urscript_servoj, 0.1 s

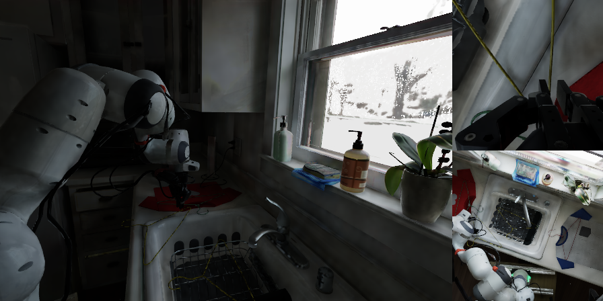R joints 20 34 24 -102 -19 132 40, 493 436 52, 2 0 -100, -25 97 0, 16. Camera 130 -426 517, 56 80 -22, 82 -57 3
servoj([0.3511, 0.5856, 0.4157, -1.7811, -0.3303, 2.3115, 0.7006])
rq_move(208)

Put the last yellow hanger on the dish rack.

servoj([0.3524, 0.5932, 0.4157, -1.7718, -0.3239, 2.2985, 0.6991])
rq_move(209)
